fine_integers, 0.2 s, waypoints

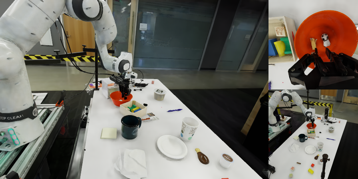R 470 403 51, 2 -1 -100, -49 87 -2, 30. Camera 355 -509 531, 18 90 -40, 98 -16 9
46980,40297,5148,-7991,30227,-234,2979

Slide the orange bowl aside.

48089,41397,4335,-7818,30402,-22,3005
